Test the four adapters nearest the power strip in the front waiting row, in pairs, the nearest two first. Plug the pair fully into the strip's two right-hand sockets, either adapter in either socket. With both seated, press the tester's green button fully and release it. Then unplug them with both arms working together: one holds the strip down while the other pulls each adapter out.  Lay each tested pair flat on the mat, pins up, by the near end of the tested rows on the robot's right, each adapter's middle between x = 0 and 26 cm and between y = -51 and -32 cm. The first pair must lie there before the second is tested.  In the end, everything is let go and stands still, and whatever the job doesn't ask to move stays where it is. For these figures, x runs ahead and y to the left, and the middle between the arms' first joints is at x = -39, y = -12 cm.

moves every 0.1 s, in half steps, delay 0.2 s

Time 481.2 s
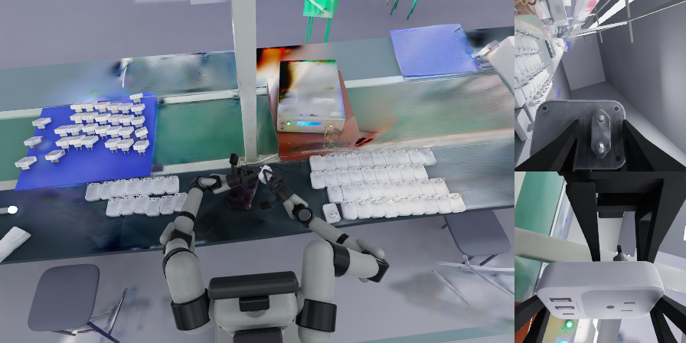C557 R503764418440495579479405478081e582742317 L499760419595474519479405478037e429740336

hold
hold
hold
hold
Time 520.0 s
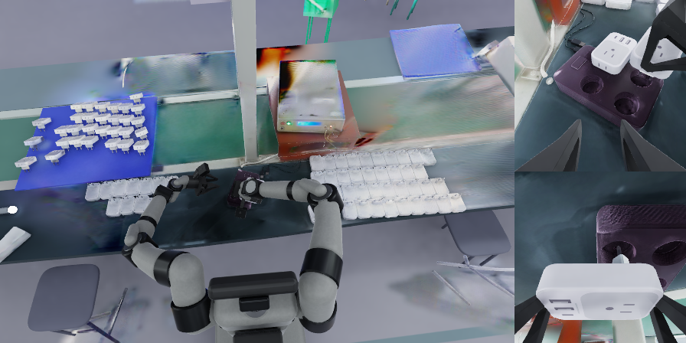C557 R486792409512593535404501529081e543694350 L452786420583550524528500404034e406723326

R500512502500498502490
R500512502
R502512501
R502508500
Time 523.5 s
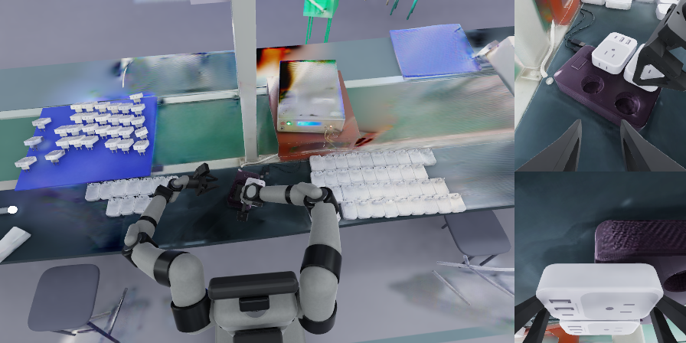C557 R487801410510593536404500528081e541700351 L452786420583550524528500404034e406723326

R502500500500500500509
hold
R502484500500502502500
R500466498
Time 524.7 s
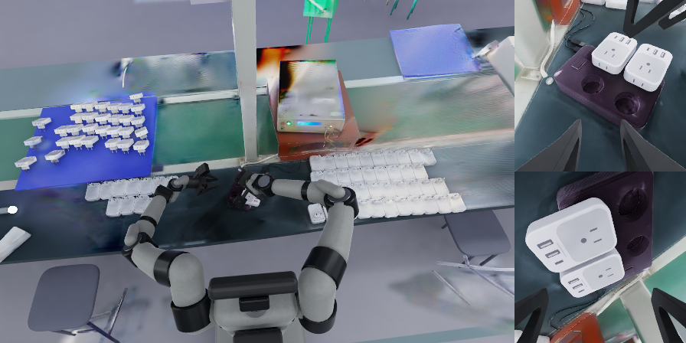C557 R489783417485591539427464558089e556696347 L452786420583550524528500404034e406723326

R543492554499546548500
R546494555501546547500
R548500555501546547500
R550502554499546548500
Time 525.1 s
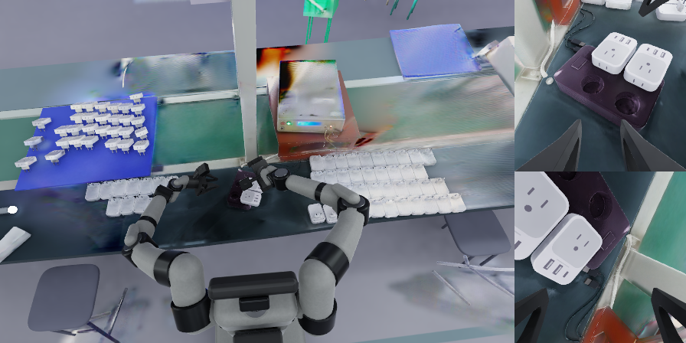C557 R495779429467582547464443574089e564702344 L452786420583550524528500404034e406723326

R550502554499546548500
R548500555499546548500
R543502552499546548500
R541500552499544548500
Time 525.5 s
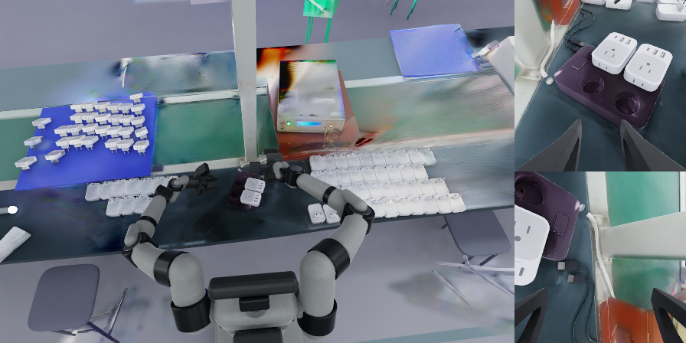C557 R504777441458568560511438578089e568711343 L452786420583550524528500404034e406723326

R537500553499542548500
R533498552501542549500
R528498551501542549500
R530500550499542549500
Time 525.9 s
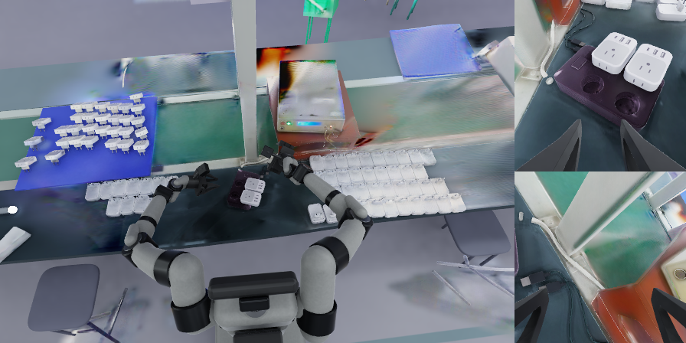C557 R513774453459553574554448567089e567721343 L452786420583550524528500404034e406723326

R527498555500536543500
R520494559500532537500e450538516
R508488560501518522500
R495488559500506510500
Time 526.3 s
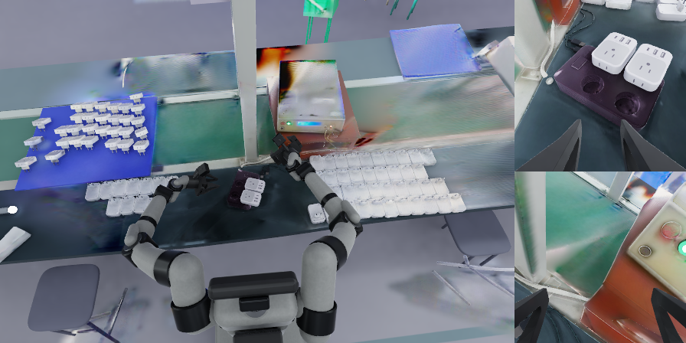C557 R521772467468540586584470546089e559728346 L452786420583550524528500404034e406723326

R492490545
R488472536
R484476520
R489488507
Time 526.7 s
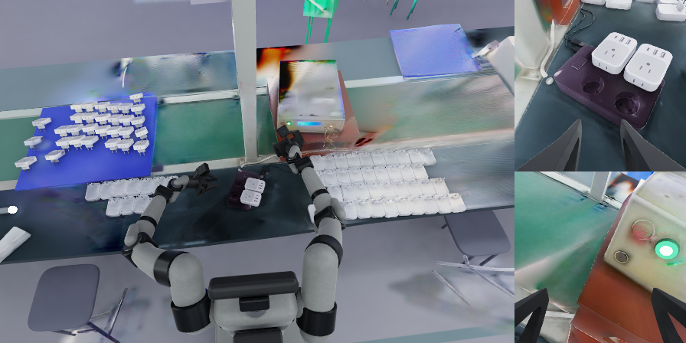C557 R522772474468540586585473544089e551728349 L452786420583550524528500404034e406723326

R494496501
hold
hold
Re502526491
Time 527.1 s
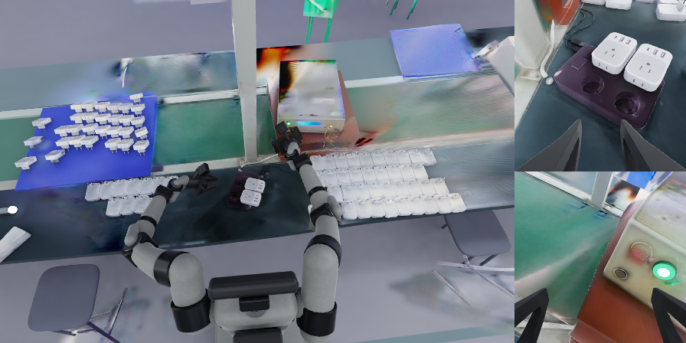C557 R521771475468540586585473544089e549728350 L452786420583550524528500404034e406723326

Re498554484
R497508497e492556481
R496520491
R503510495
R513492503
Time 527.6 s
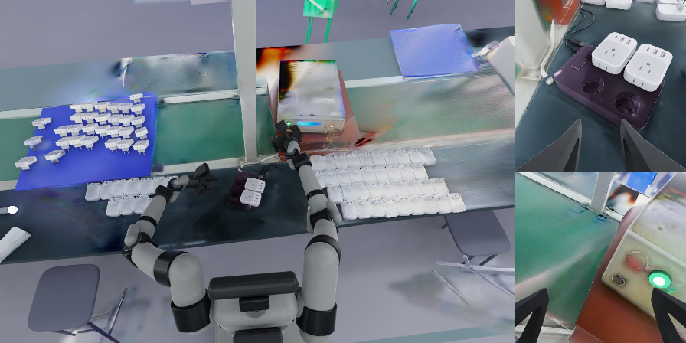C557 R519772475466540585585473546089e548733349 L452786420583550524528500404034e406723326

R514486505
R507494503
hold
R501506498
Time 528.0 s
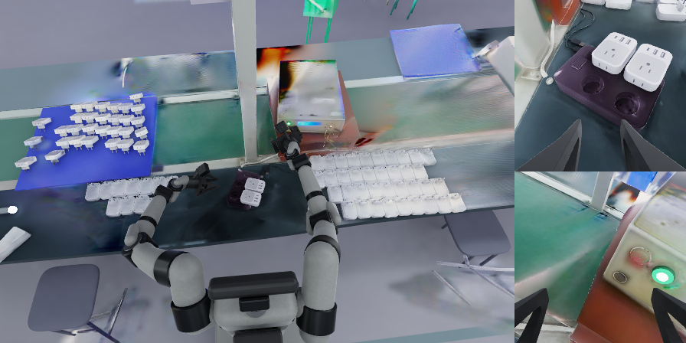C557 R520769476467539586585472545089e548734348 L452786420583550524528500404034e406723326

hold
hold
R502496501
hold
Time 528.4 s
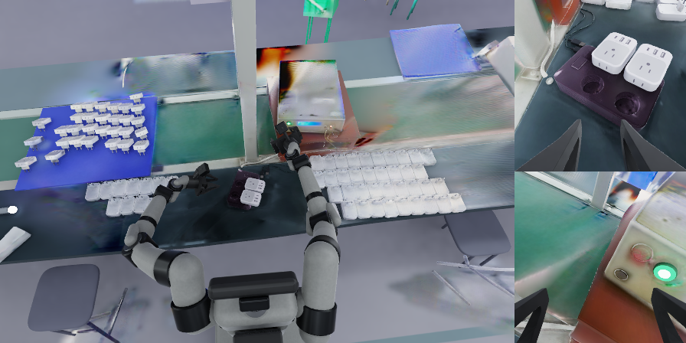C557 R521770475467539586585472545089e548735348 L452786420583550524528500404034e406723326

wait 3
R499498504
R498496509
R497498507
R496488511502496501500
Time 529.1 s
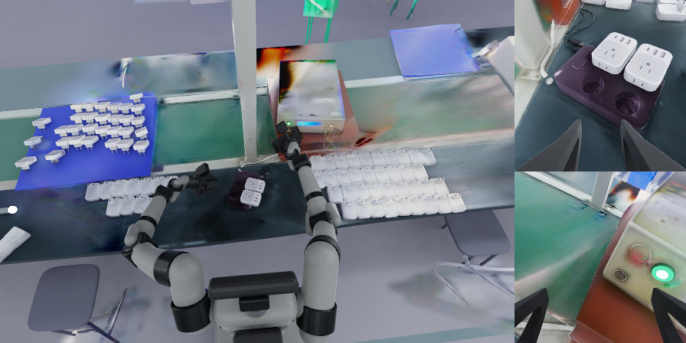C557 R521772476468541586585473545089e547734349 L452786420583550524528500404034e406723326

R495484514
R496486511
R492488508
R494488508
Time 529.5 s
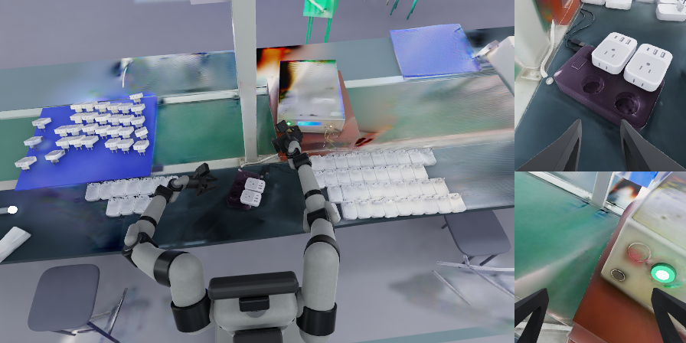C557 R521771477467541585585473546089e545732350 L452786420583550524528500404034e406723326

R497492507
R497490507
R495490505
R497490505
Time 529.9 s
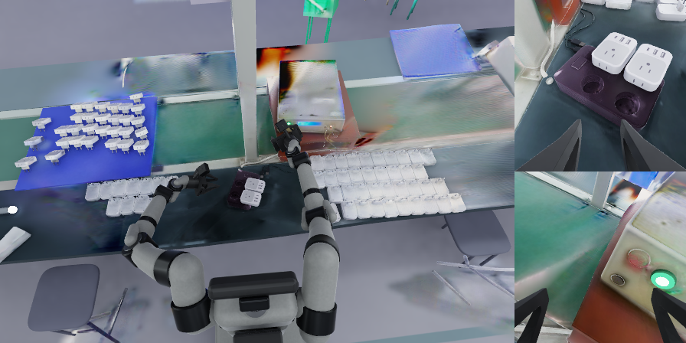C557 R521771478467540585585473546089e544731351 L452786420583550524528500404034e406723326

R499492506
R499492506
R497490505
R493488506
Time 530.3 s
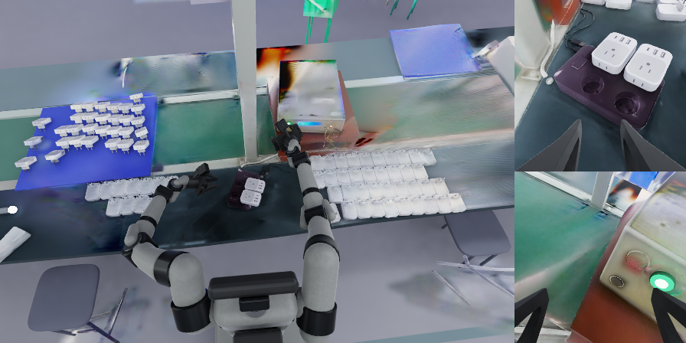C557 R521771478467540585585474546089e543730351 L452786420583550524528500404034e406723326

R497490505
R497492505
R497492505
R497492507
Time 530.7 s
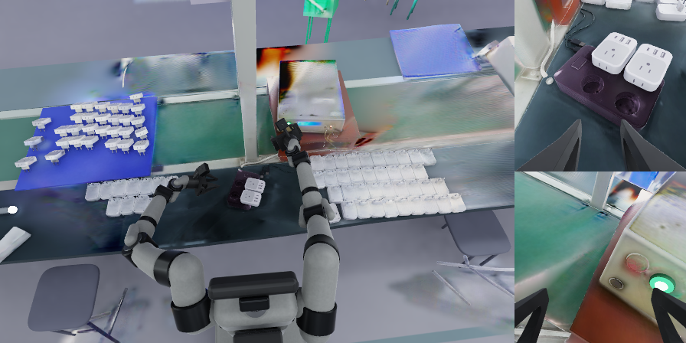C557 R521770479466540585585473546089e542729352 L452786420583550524528500404034e406723326

R497492507
R497492505
R500500500
R500500500
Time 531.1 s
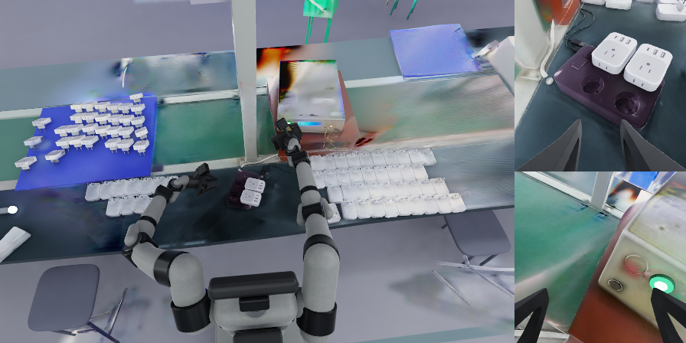C557 R521770479466540585585473546089e541728352 L452786420583550524528500404034e406723326

R500500498
R500496498
hold
R504502499
R504502499
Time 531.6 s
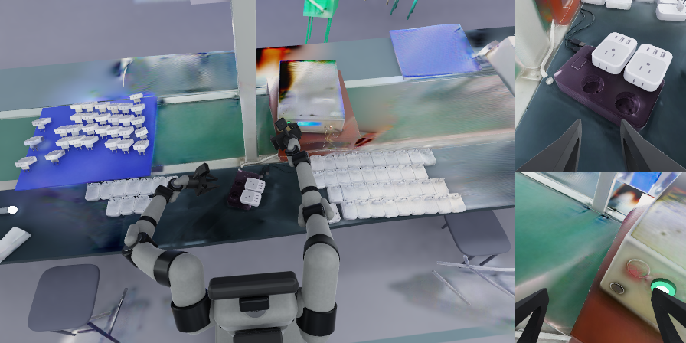C557 R520769479465539585584473547089e541729352 L452786420583550524528500404034e406723326

R504502499
R504502499
R502502483497498497500 L500500500500500500466
R500502465499496494500 L500500500500500500466
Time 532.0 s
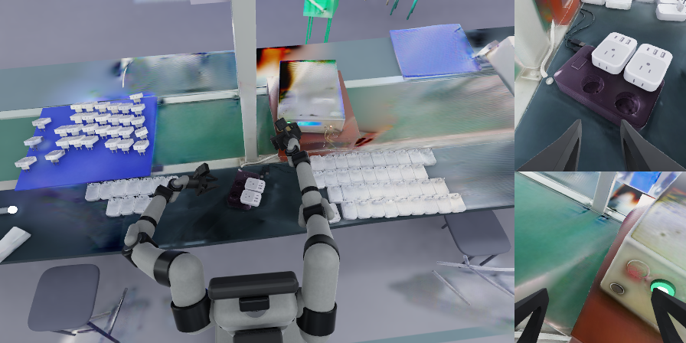C557 R520769479465539585584473547089e544730351 L452786420583550524528500404034e406723326

R501508442497482480500 L500500500500500500480
R507522426494474466500
R502522419494464456500
R489514418497458453500
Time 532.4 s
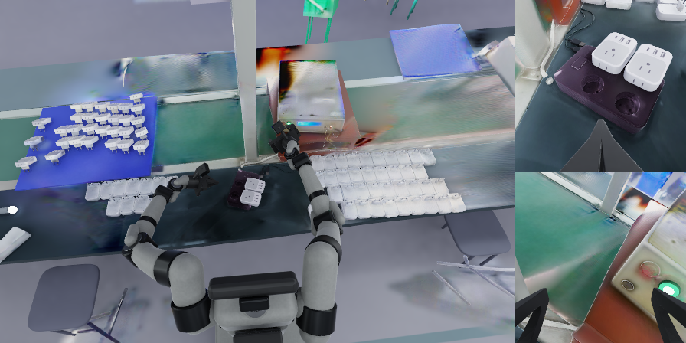C557 R517768469461544581574463556089e555733346 L452786420583550524528500404000e406723326

R479512419496456449500
R478506423498458449500
R471496429499456451500
R469500429499456451500
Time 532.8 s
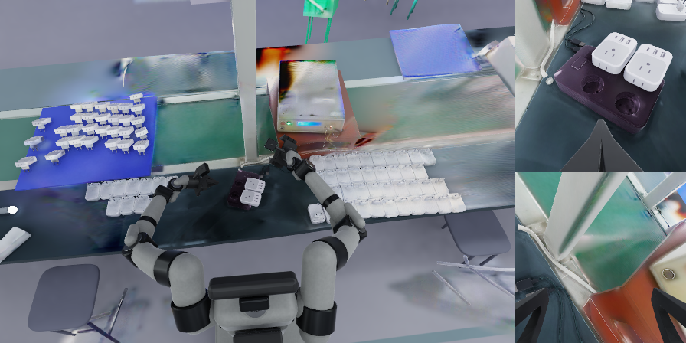C557 R512773452456560567538445575089e568727341 L452786420583550524528500404000e406723326

R469502429499456451500
R465502428499456451500
R463500431499456451500
R459496431499456451500
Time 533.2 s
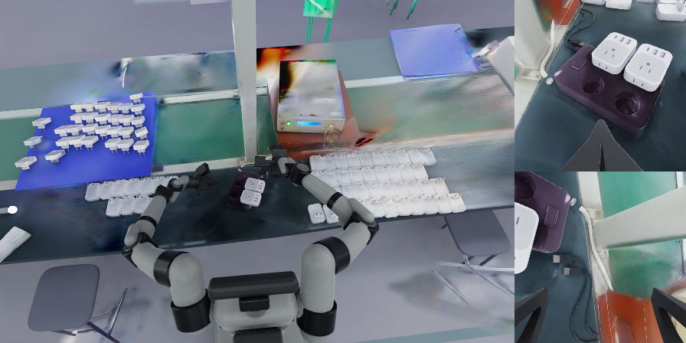C557 R503775434462578550487442580089e572716340 L452786420583550524528500404000e406723326

R459498431499454451500
R457500430499454453500
R453504429499452453500
R448506428499452453500
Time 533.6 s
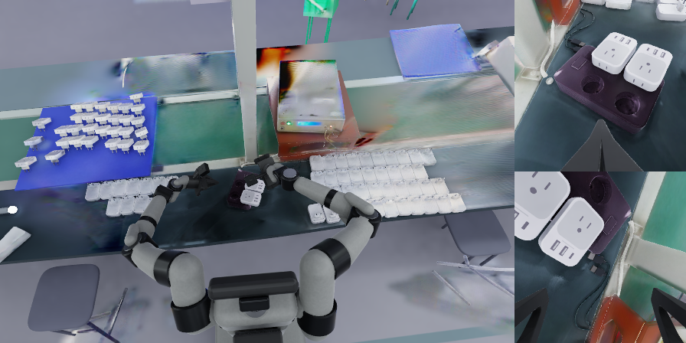C557 R497777420478589539445455571089e570707342 L452786420583550524528500404000e406723326

R450514434499452451500 L517508504
R449522440499452451500 L535518508
R460540462498456455500 L560532511
R474552484498458457500 L575538515
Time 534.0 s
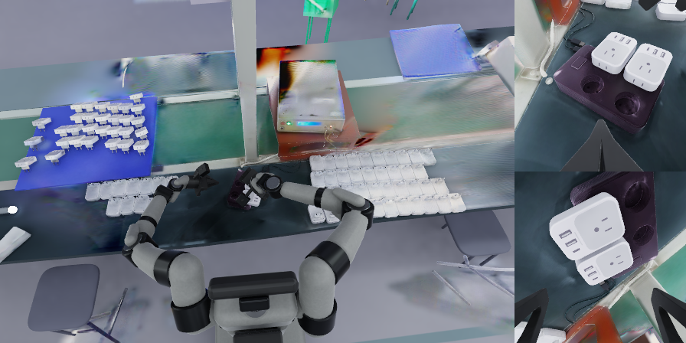C557 R489781408495594534417477551089e563702345 L454787420583550524527500404000e408724327

R489554505499470467500 L572544510
R494550510498478476500 L561544508
R494538512499488488500 L539534507
R497536503499494494500 L526528506
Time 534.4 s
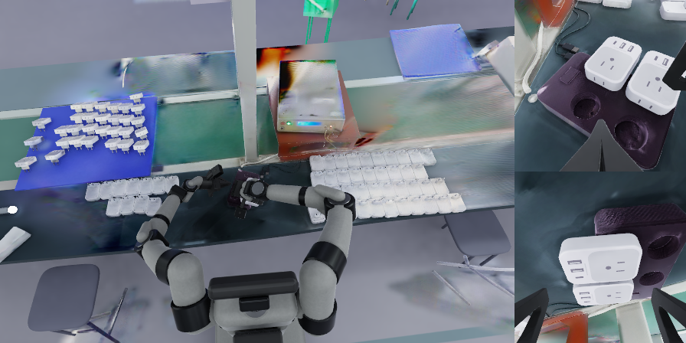C557 R486790408509594534405498531089e554704349 L467795423583550523527500404000e414729331

R499524496 L513514503
R499512494 L507504503
R497504497 L502500501
R497502497 L504498501
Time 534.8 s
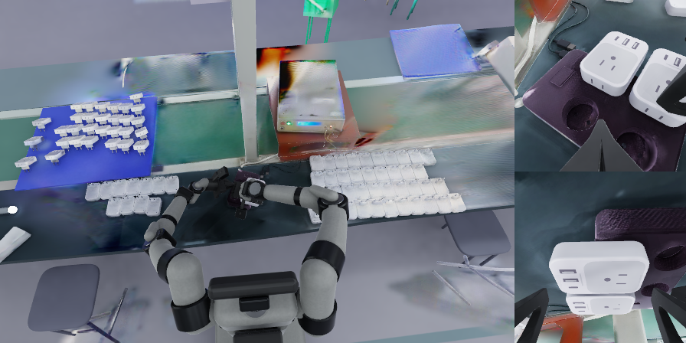C557 R486794409511593534405500530089e551706350 L469798423583551523527499404000e418731332

R497504497 L504498501
R500504498
hold
hold
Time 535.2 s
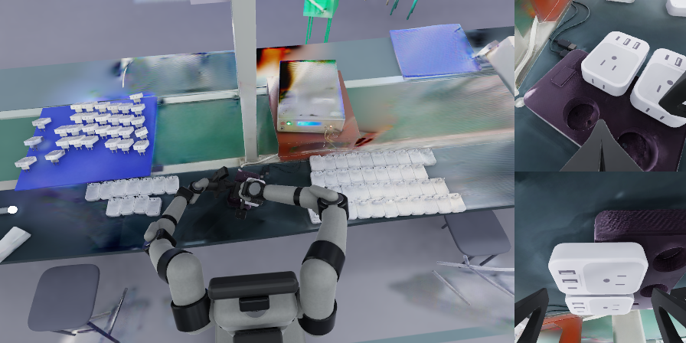C557 R486794409511593534404500529089e550706350 L469798423583551523527499404000e418731332

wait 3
R500504500 L500502500
R500508502 L500502502
R500512502 L502502501
R500508500
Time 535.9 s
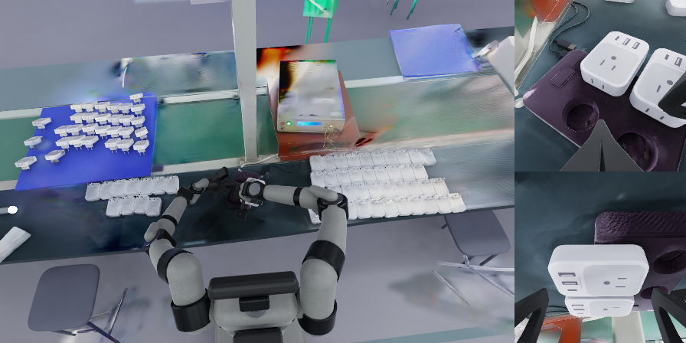C557 R486795409511593534404501529089e550706350 L470798423583550524527500404000e418732332

R500508500 L498506499500498500500
R500508502 L496506499
R500512502 L496506499
R500508502 L498504500
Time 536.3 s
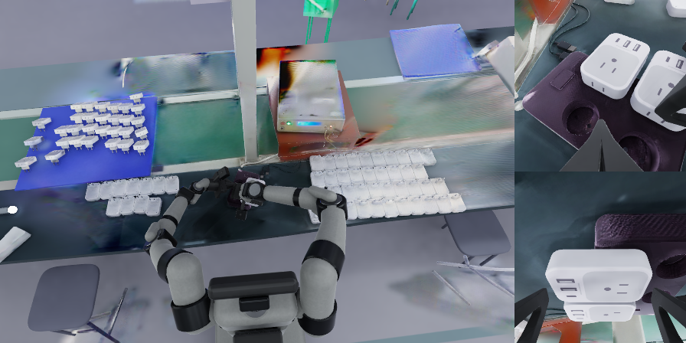C557 R486797409511593534404501529089e550707350 L470799423583550524528500404000e418732333

R500508500 L498504500
R500508502 L496504501
R500512502 L498506500
R500508500 L498504500
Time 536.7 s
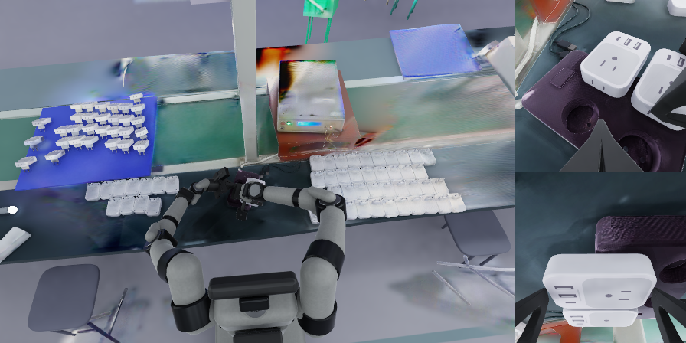C557 R487799410511593534404501529089e549709350 L470799424583550525528500404000e418732332

R500508500 L500504498
R500508502 L500506498
R500510502 L500508498
R500508502 L498506500
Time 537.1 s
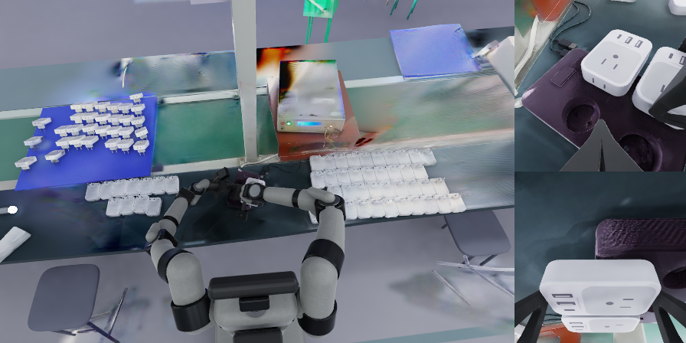C557 R487801410511593534404501529089e549710350 L470800423583550525528500404000e419733333

L498506500
L498506500
L500510498
L500512498
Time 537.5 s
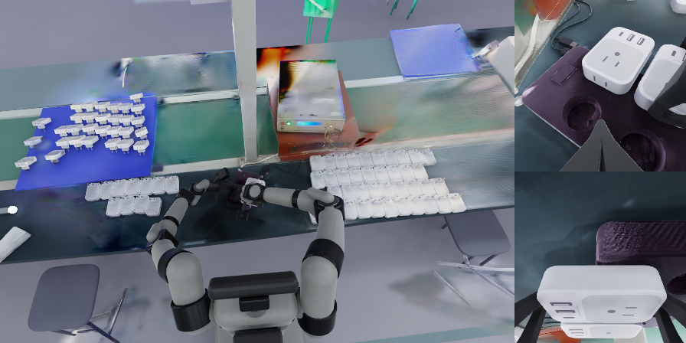C557 R487802410511593534404501529089e548710350 L470801424583550525529501404000e419733333

L498510499
L500510500
L500512498
L499516496
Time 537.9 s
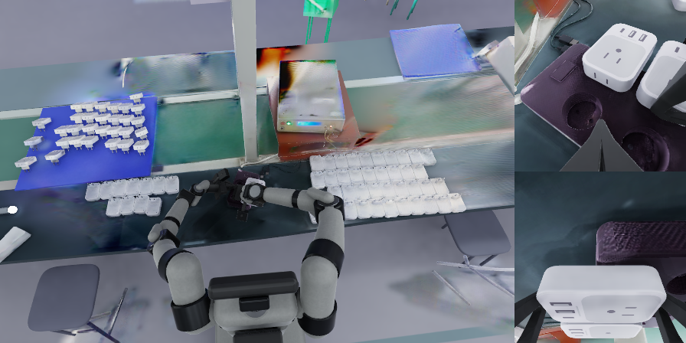C557 R487802410511593534404501529089e548710350 L470802424583550526529501404000e420734333

L499514494
L498514492
L500500500500500500500
hold
